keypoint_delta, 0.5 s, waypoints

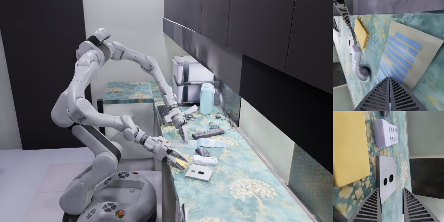R 95 804 1374, 85 42 -32, 39 -91 -15, 49. L 128 839 1732, 32 62 -72, -25 79 56, 0. Camera 854, 0 34 94, 100 0 0

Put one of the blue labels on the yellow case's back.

R485466531500493512483559525 L500500500500500500500500500
